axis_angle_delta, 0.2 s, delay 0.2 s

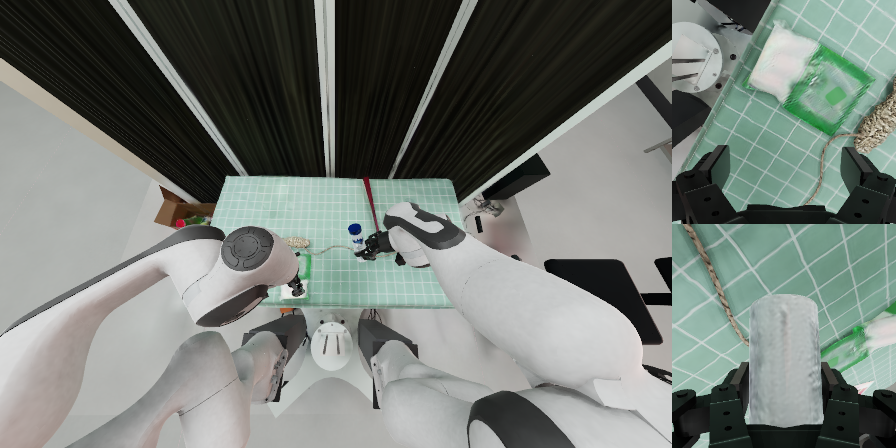R 394 -96 117, -8 67 -74, -84 35 41, 43. L 271 124 259, -1 0 -100, 83 55 -1, 75. Camera 216 -4 860, 35 1 -94, 6 -100 1

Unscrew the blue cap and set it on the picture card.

right position: -5.5 4.3 -0.2; rotation: 0.57 -0.57 0.59 22.5; gripper: 0.3
left position: 0.0 -0.3 0.0; rotation: 0.84 -0.54 0.00 0.1; gripper: 7.5
